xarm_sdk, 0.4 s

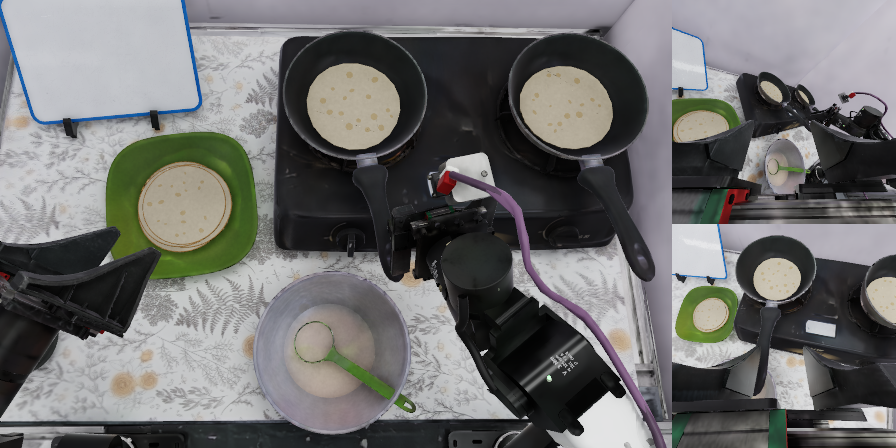R 315 -127 260, 85 21 -48, 22 -97 -3, 63. L 257 196 354, 88 -48 0, -37 -68 64, 92. Camera 145 -3 852, 26 -3 -96, -1 -100 3
right.set_servo_cartesian([314.7, -127.4, 259.6, -176.6, -61.2, 10.0])
right.set_gripper_position(582)
left.set_servo_cartesian([257.5, 195.8, 353.8, 89.8, -50.5, 61.5])
left.set_gripper_position(850)

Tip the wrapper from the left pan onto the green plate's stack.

right.set_servo_cartesian([315.5, -106.3, 273.2, -179.2, -62.7, 9.4])
right.set_gripper_position(574)
